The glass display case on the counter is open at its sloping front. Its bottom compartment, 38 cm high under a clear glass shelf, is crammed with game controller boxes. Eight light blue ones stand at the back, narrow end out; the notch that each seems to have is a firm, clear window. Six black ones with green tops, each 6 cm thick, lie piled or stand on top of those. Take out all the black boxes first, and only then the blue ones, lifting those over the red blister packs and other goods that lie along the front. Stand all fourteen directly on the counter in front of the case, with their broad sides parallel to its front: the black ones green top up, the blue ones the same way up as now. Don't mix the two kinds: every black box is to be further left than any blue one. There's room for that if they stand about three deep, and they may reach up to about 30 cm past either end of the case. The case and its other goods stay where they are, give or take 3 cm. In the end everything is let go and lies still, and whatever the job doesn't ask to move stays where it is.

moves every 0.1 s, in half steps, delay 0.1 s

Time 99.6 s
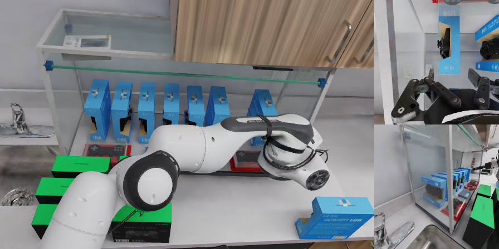C546 R598682444497535594400500496074e489637344

hold
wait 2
R500508518
R500514540
R500520554
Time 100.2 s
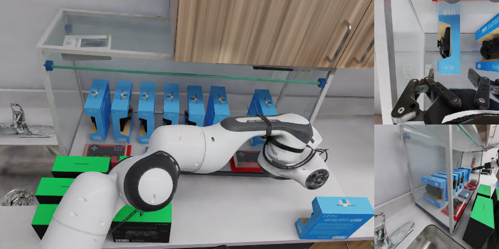C546 R598683446497535594400500496074e490639344

R503518551
R504512538
R502510534
R501506523500500500460
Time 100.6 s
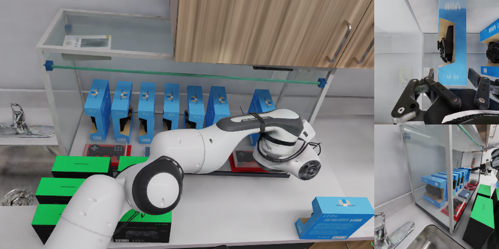C546 R597687455497535594400500496074e493646345

R502502510500500500460
R503498500501500501460
R501498499501500501460
R496478499504502498460
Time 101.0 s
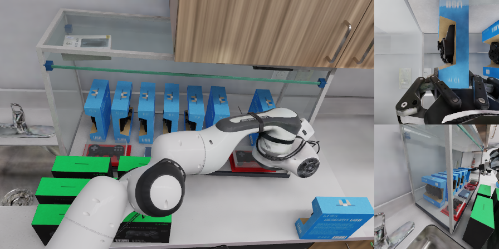C546 R598687457497535594400500497056e493647345

R491456498507504498460
R488434492510508501460
R484432488510510501490
R490462491506508500490e474456496
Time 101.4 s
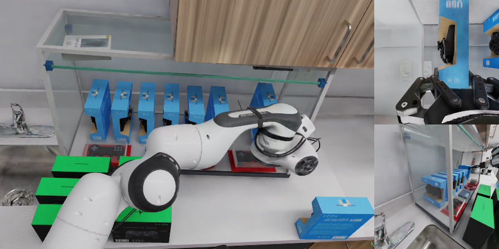C546 R596678456500530595400500500056e490642345

R494488498e491478495
hold
R504498498
R500494500
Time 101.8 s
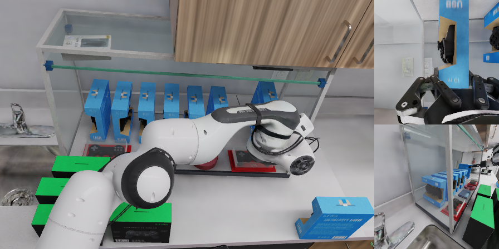C546 R596676455503529596400500503056e487637345

R499494501
hold
hold
hold
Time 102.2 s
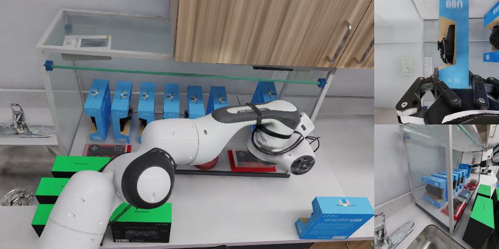C546 R595675456503529596400500503056e486636345

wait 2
R494474492504506501490
R486448482507512501490
R478436470508518499490
R475446465507522501490
R477466453504526504490
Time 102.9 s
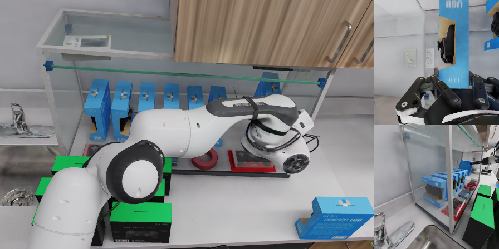C546 R593665452511524596401499512056e479626343

R477470448502528504490
R476476439499528504490
R478484438499530504490
R480496435496530504490e453442453
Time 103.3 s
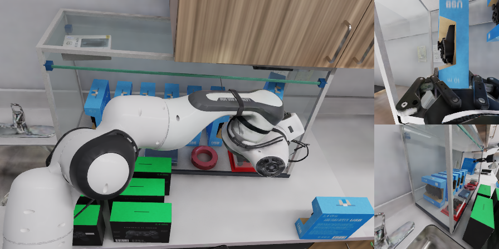C546 R589659441530524593405495532056e466613337

R480498435496530504490e461446450
R483498434495530506490
R486504431493530505490
R489510434490530505490
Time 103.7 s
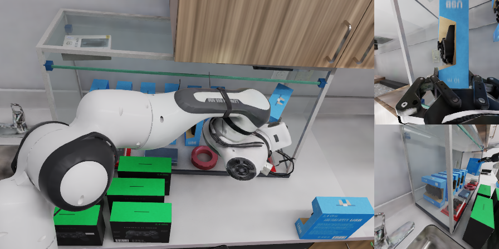C546 R586659427548529583415493552056e459603328

R492508434492530506490
R500506433491532508490
R503510433489532506490
R512512438490532505490
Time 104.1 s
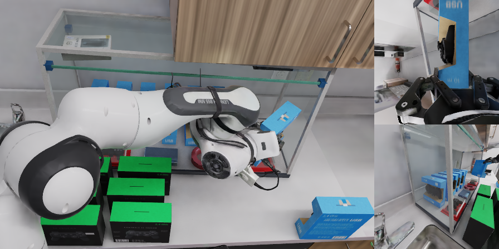C546 R585662412564537568429493570056e454599324

R520512441492532503490
R535514443492534501490
R539514449493534499490
R549518460494532498490
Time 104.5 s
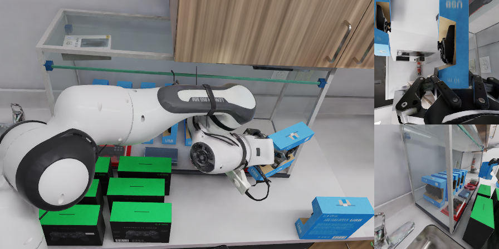C546 R589666400576543548448496585056e452602328

R553520464496530496490
R559520469497528495490
R559522475497526495490
R558524482497524495490
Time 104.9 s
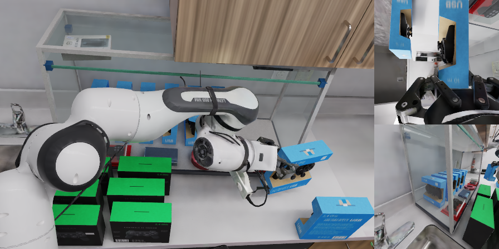C546 R600672392585543530467499594056e455613339

R561522482500524494490
R559524485501522493490
R557528487499522492490
R556530488499520492490
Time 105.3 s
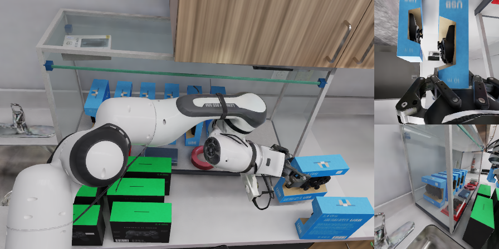C546 R612678388590540516483500599056e464626348

R552532490501518493490
R532516494501510496490
R522514496500508494490
R517514496501506496490
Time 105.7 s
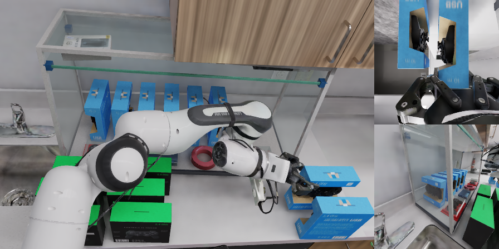C546 R620685385593537506493500600056e473638352

R522524493498508496490e522536506
R519518493498506496490
R511506499
R500508503
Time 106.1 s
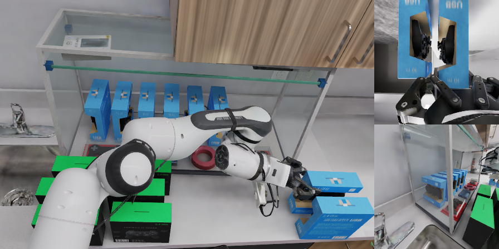C546 R624690384594535503497500600056e476644353

R500510500
R501508499
R501508499
R500508500
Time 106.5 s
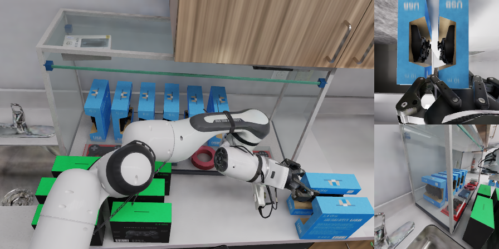C546 R624693384594535503497500600056e476647354

hold
R500498500499500499518
R500500500500500500518
R500500500500500500518
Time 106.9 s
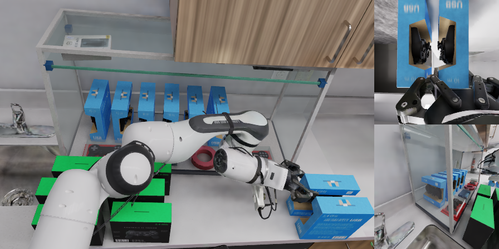C546 R624694384594535503497500600059e475648354

R500500500500500500512
hold
hold
hold
